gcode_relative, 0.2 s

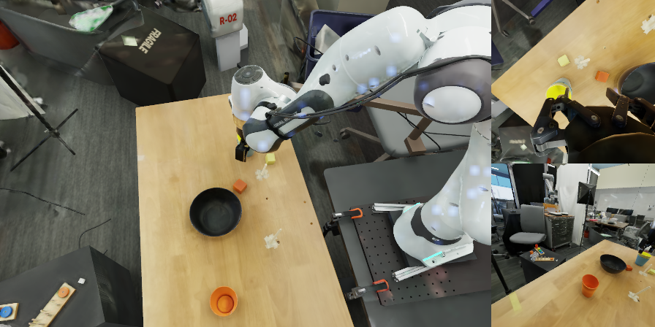R 472 -330 139, -1 -1 -100, 49 87 -2, 88. Camera 546 222 1006, -6 -50 -86, -99 11 0

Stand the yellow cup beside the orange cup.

G91 G1 X-4.3 Y-17.1 Z-0.6 A0.3 B-0.3 C-0.5 S87.6
